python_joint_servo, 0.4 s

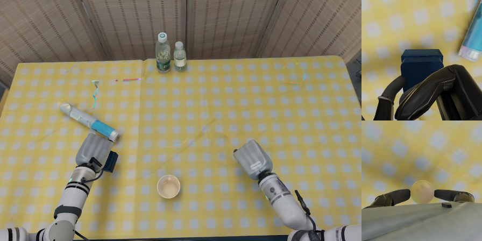R joints 49 -75 -4 -107 -45 64 -64, 393 -227 88, 4 -8 -100, 82 57 -1, 35, tips -14 99 119, -25 128 135, -30 87 92, -42 91 72, -59 88 68. L joints -41 -81 -17 -108 27 63 82, 409 251 102, 0 0 -100, 97 -25 0, 45, tips 6 90 123, 25 127 139, 32 81 94, 39 80 74, 53 87 60. Camera 204 -10 872, 40 1 -92, -1 -100 -1
right.servo_j([0.857, -1.306, -0.073, -1.869, -0.790, 1.118, -1.110])
right.gripper.move(0.035)
right.move_thumb(-0.014, 0.099, 0.119)
right.move_index(-0.025, 0.128, 0.135)
right.move_middle(-0.030, 0.087, 0.092)
right.move_ring(-0.042, 0.091, 0.072)
right.move_little(-0.059, 0.088, 0.068)
left.servo_j([-0.712, -1.406, -0.288, -1.877, 0.476, 1.103, 1.425])
left.gripper.move(0.045)
left.move_thumb(0.006, 0.090, 0.123)
left.move_index(0.025, 0.127, 0.139)
left.move_middle(0.032, 0.081, 0.094)
left.move_ring(0.039, 0.080, 0.074)
left.move_little(0.053, 0.087, 0.060)

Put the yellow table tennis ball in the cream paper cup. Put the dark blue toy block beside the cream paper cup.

right.servo_j([0.945, -1.399, -0.031, -1.988, -0.668, 1.214, -1.260])
right.gripper.move(0.000)
left.servo_j([-0.740, -1.453, -0.288, -1.926, 0.441, 1.194, 1.472])
left.gripper.move(0.000)
